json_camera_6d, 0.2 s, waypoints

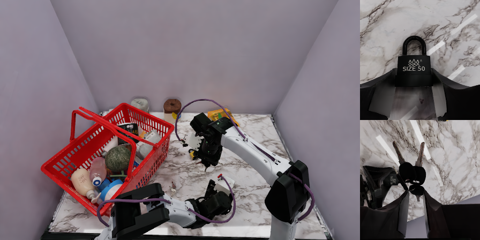R 142 171 763, -4 53 85, 37 -78 50, 25. L 185 337 797, 55 -18 81, 80 39 -46, 57. Camera 826, 1 -70 -72
{"right": {"position": [0.142, 0.171, 0.763], "rotation": [-0.929, -0.331, 0.165, 0.368, -0.782, 0.503], "gripper": 0.025}, "left": {"position": [0.185, 0.337, 0.797], "rotation": [0.238, -0.903, -0.359, 0.797, 0.393, -0.458], "gripper": 0.057}}

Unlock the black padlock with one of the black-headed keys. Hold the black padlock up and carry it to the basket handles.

{"right": {"position": [0.139, 0.136, 0.723], "rotation": [-0.954, -0.297, 0.037, 0.288, -0.879, 0.380], "gripper": 0.012}, "left": {"position": [0.188, 0.315, 0.783], "rotation": [0.072, -0.950, -0.304, 0.799, 0.237, -0.553], "gripper": 0.040}}
